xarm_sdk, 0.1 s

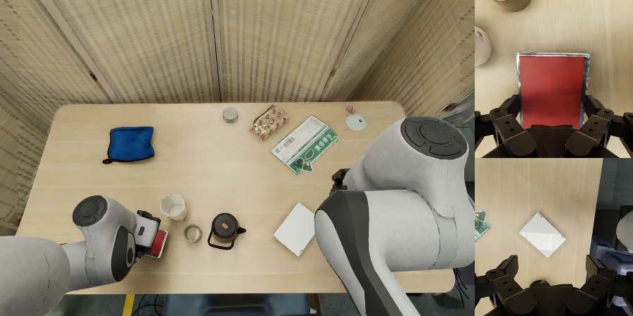R 320 -251 301, -4 0 -100, -100 -2 4, 85. L 325 263 37, -3 -2 -100, -97 24 3, 80. Camera 189 -24 895, 43 -1 -90, -5 -100 -1
right.set_servo_cartesian([319.5, -251.3, 300.6, 177.8, 0.1, -88.6])
right.set_gripper_position(849)
left.set_servo_cartesian([325.4, 263.4, 37.2, 178.4, -1.6, -104.1])
left.set_gripper_position(801)

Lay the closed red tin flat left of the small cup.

left.set_servo_cartesian([333.4, 261.8, 20.8, 179.3, -0.7, -104.4])
left.set_gripper_position(401)
